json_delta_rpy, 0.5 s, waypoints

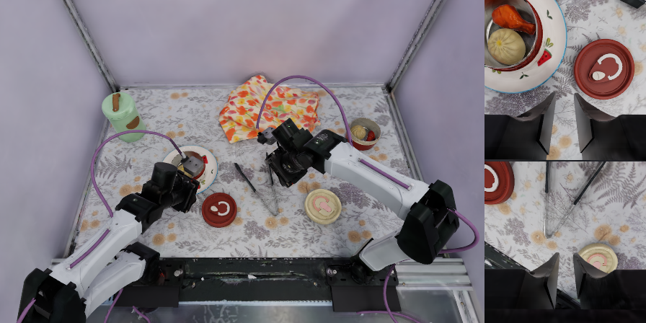R 235 -90 157, 31 29 -91, 68 -74 0, 22. L 212 194 92, 58 -39 -71, -55 -83 0, 26. Camera -176 19 937, 52 2 -86, 0 -100 -2

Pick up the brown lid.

{"right": {"position": {"x": 0.0, "y": -0.1, "z": 0.1}, "grip": 0.26}, "left": {"position": {"x": -14.2, "y": -17.0, "z": -4.6}, "rotation": {"roll": -0.6, "pitch": 1.0, "yaw": -0.6}}}
